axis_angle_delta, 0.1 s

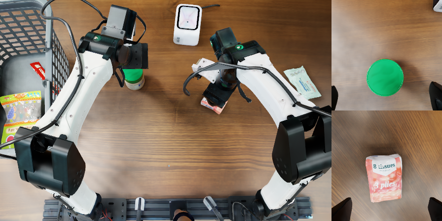R 341 -134 94, 3 6 -100, 83 -56 -1, 81. L 422 138 175, 42 -3 -91, -8 -100 0, 88. Camera 30 29 904, 30 0 -95, -2 -100 -1

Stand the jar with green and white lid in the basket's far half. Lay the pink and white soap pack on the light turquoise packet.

right position: -0.8 0.2 -1.5; rotation: -0.59 0.81 -0.03 2.5; gripper: 8.1
left position: -0.7 -0.4 -2.4; rotation: 0.28 0.96 -0.01 2.1; gripper: 8.9
